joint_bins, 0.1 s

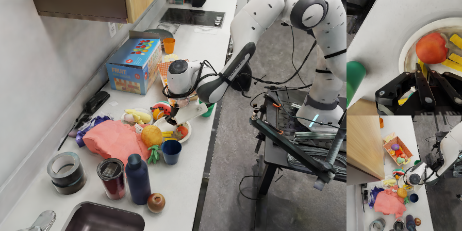R joints 18 35 10 -101 -19 132 84, 591 266 23, 2 -15 -99, 70 71 -9, 11. Camera 378 1057 850, 21 -70 -68, -96 -29 -1

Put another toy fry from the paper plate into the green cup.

128 127 128 128 128 127 128 0
